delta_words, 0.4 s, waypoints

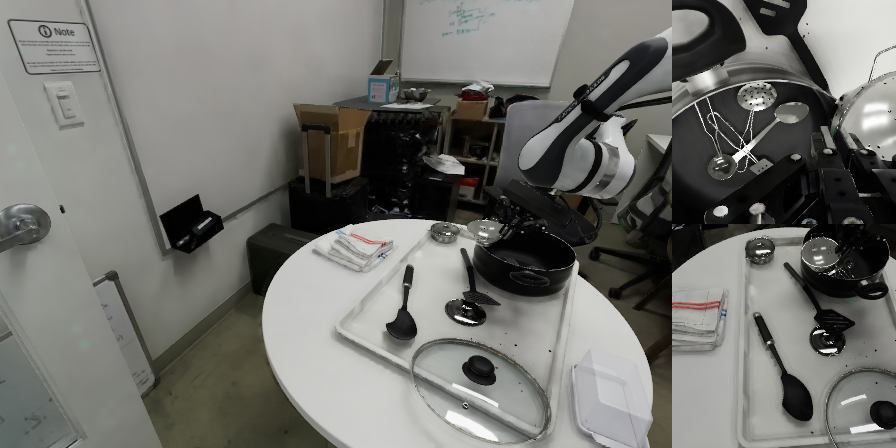R 430 427 751, -19 94 30, -72 -34 61, 7. Camera 598, 0 47 88, 100 1 0

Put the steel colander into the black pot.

R right 80 down 20 away 60 tipaway 1 cw 19 tipleft 1 close 7
